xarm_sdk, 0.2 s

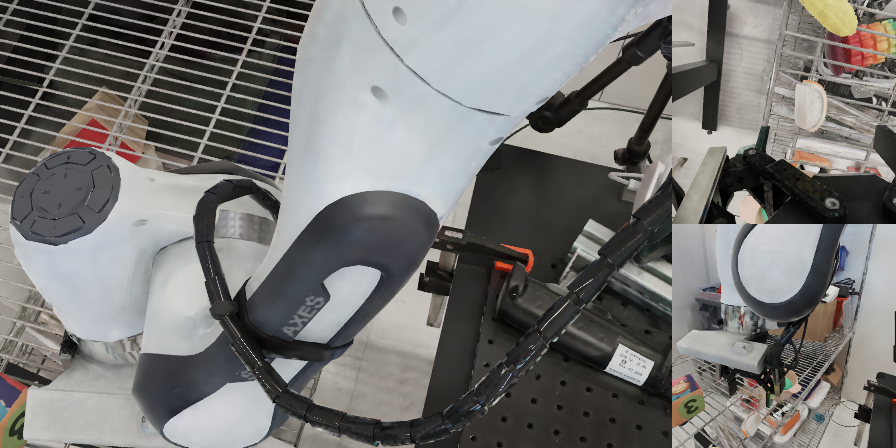R 576 127 83, 0 0 -100, 97 25 0, 88. Camera 342 326 852, 15 -47 -87, -95 -30 0
arm.set_servo_cartesian([575.9, 127.1, 82.7, -180.0, -0.3, 104.2])
arm.set_gripper_position(850)

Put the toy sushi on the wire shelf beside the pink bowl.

arm.set_servo_cartesian([571.9, 130.3, 48.5, -180.0, -0.2, 105.4])
